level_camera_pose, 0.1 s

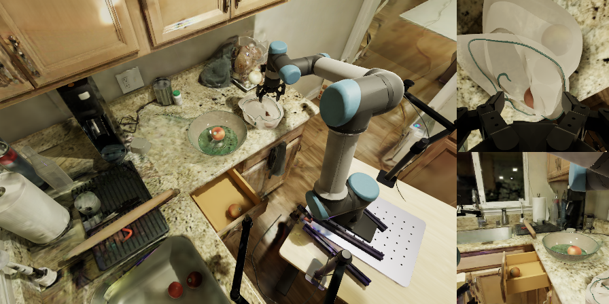R 206 871 967, 0 100 0, 99 0 11, 76. Camera 1017, 0 81 59, 100 0 0
R552718492500600500599500511076

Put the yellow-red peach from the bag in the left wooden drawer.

R558723505500600500600500502076
